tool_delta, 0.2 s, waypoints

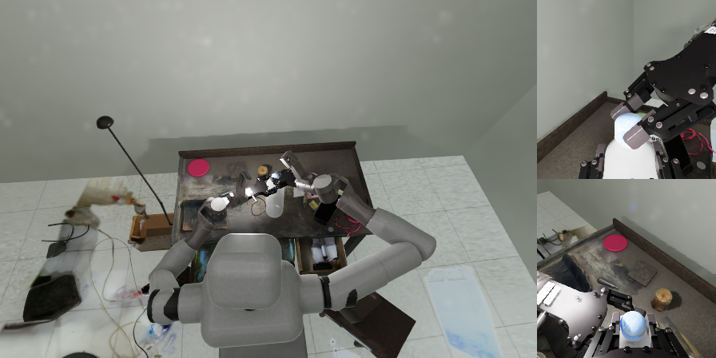R 22 930 591, -66 53 53, 63 1 78, 30. L 18 973 591, 86 9 50, 50 0 -86, 54. Camera 1270, -1 85 53, 100 1 0

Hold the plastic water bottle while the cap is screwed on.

R498500500484500509484 L500501500500500500461
